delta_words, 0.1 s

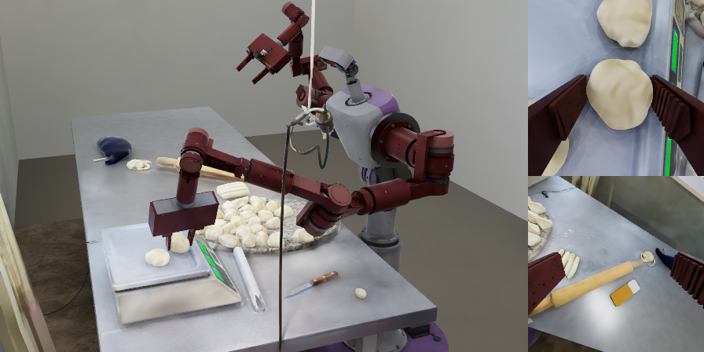R -62 413 2261, -72 63 -29, -60 -35 72, 92. L -221 693 1396, -19 88 43, 90 -1 43, 50. Camera 827, 0 34 94, 100 0 0

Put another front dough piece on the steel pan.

R right 0 tipaway 0 L down 3 tipaway 0 close 1
